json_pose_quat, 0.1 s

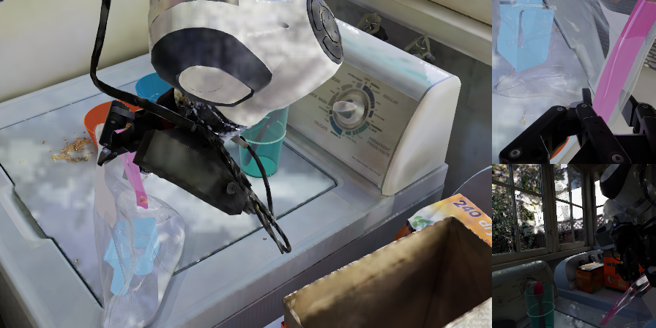R 459 177 186, -54 50 -67, -72 14 68, 31. Camera 389 -444 658, 29 73 -62, 93 -37 0
{"arm": {"position": [0.459, 0.177, 0.186], "rotation": [0.086, 0.523, -0.749, -0.397], "gripper": 0.031}}

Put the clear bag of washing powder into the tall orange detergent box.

{"arm": {"position": [0.459, 0.175, 0.185], "rotation": [0.087, 0.523, -0.751, -0.394], "gripper": 0.000}}
